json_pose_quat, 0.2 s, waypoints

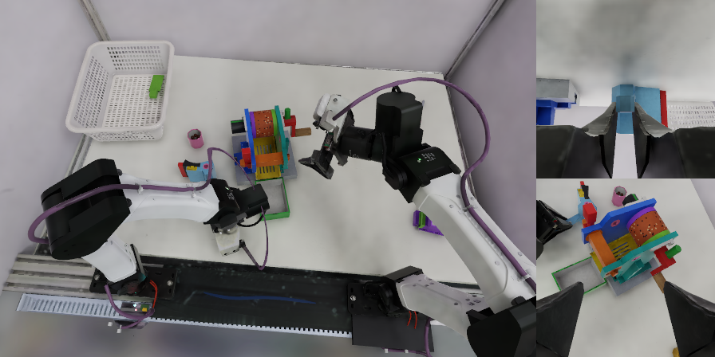R 273 -83 253, 37 85 -37, 92 -29 25, 85. L 230 139 38, 44 22 -87, -44 90 1, 14. Camera -122 -14 829, 46 2 -89, 7 -100 1
{"right": {"position": [0.273, -0.083, 0.253], "rotation": [0.239, -0.624, -0.544, -0.508], "gripper": 0.085}, "left": {"position": [0.230, 0.139, 0.038], "rotation": [0.249, -0.216, 0.942, 0.061], "gripper": 0.014}}

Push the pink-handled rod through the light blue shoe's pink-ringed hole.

{"right": {"rotation": [0.239, -0.624, -0.543, -0.508]}, "left": {"position": [0.229, 0.138, 0.076], "rotation": [0.251, -0.216, 0.942, 0.060], "gripper": 0.000}}
